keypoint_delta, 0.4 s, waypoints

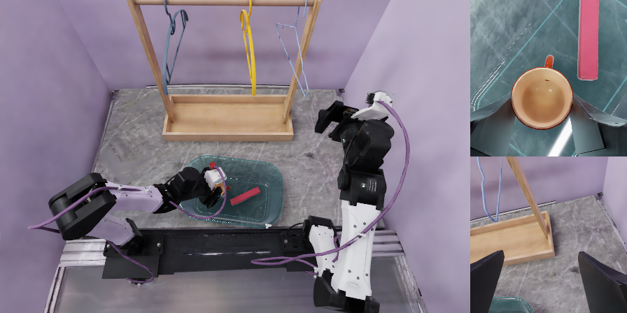R 286 547 456, 8 11 99, 97 22 -10, 87. L -62 896 382, 73 54 41, 49 -1 -87, 58. Camera 940, 0 86 51, 100 -1 0

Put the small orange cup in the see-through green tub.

R500500500 L498501499481492547518490475
